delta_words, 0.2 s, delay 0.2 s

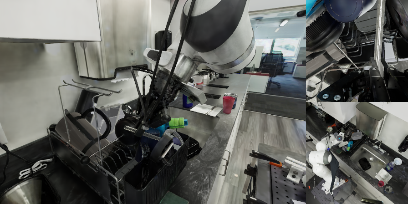R -41 206 347, -53 83 -17, 48 14 -86, 10. Camera 437, 0 34 94, 100 1 0

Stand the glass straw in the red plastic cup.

R right 23 up 36 away 10 tipnear 9 tipleft 11 close 10
